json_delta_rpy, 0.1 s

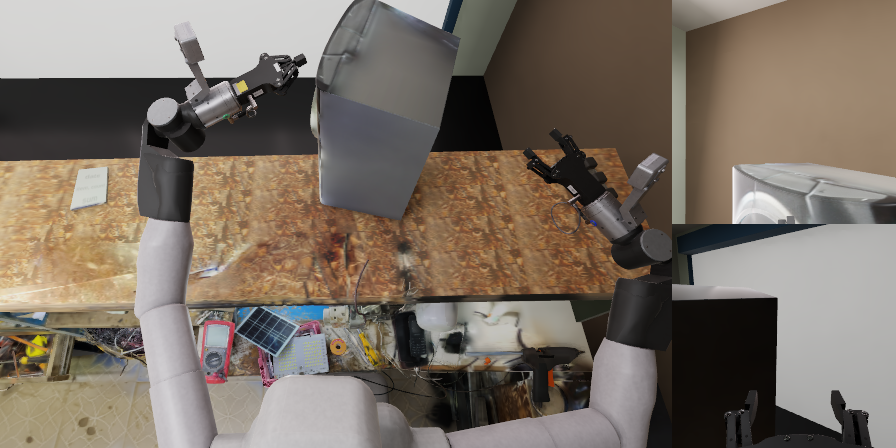R 539 -424 619, 81 57 14, 58 -82 0, 70. L 661 46 719, 40 -89 21, -91 -41 0, 0. Camera 79 -3 1207, 44 -2 -90, -2 -100 1

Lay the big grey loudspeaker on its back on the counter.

{"right": {"grip": 1.00}}
